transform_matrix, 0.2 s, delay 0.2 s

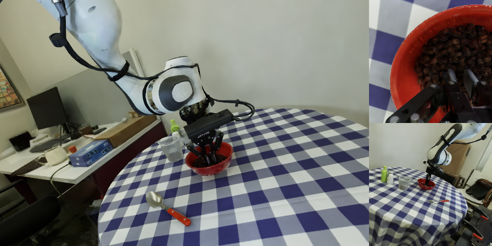R 615 -87 28, 1 0 -100, -68 73 0, 14. Camera 128 -393 362, 77 57 -30, 48 -82 -32
matrix: -0.733 -0.680 0.005 0.615 -0.680 0.733 0.001 -0.087 -0.004 -0.003 -1.000 0.028; gripper: 0.014

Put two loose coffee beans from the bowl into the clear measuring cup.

matrix: -0.728 -0.686 -0.008 0.615 -0.686 0.728 0.004 -0.070 0.003 0.008 -1.000 0.077; gripper: 0.000
